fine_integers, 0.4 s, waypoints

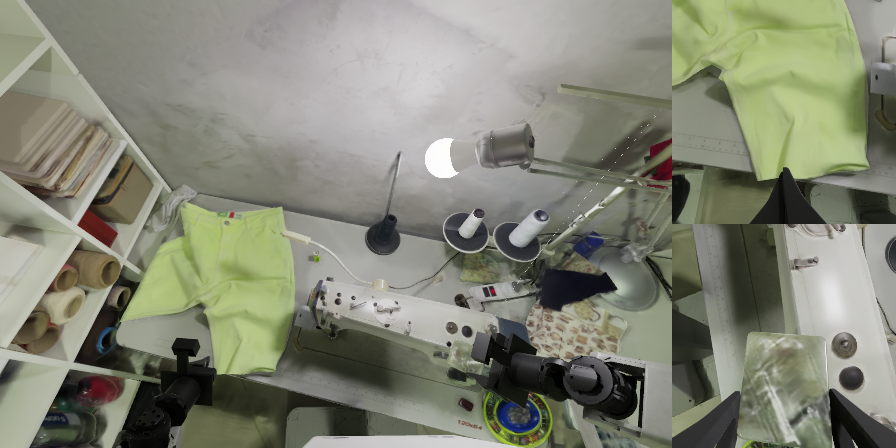R 248 -212 304, 28 44 -86, 90 -42 8, 53. L 263 347 195, 65 -6 -76, -9 -100 1, 0. Base. Head 0 60. Camera 161 59 990, 50 0 -87, -1 -100 0
24810,-21231,30390,-23712,-15456,-7194,5283,26334,34679,19489,29114,-1204,10715,0,0,0,0,2,10483

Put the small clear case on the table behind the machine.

34592,-20325,33703,-22338,-17012,-5944,4851,26341,34684,19494,29118,-1213,10723,0,-6,-13,0,1,10476
